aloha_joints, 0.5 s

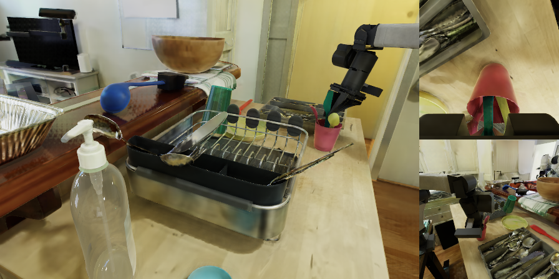R joints -43 120 117 -85 -19 82, 359 -201 117, 24 22 -94, -82 57 -7, 10. Camera 382 619 380, 37 -82 -44, -91 -42 2
[-0.748, 2.097, 2.040, -1.488, -0.337, 1.426, 0.13]

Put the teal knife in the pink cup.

[-0.749, 2.107, 2.051, -1.510, -0.344, 1.416, 0.00]
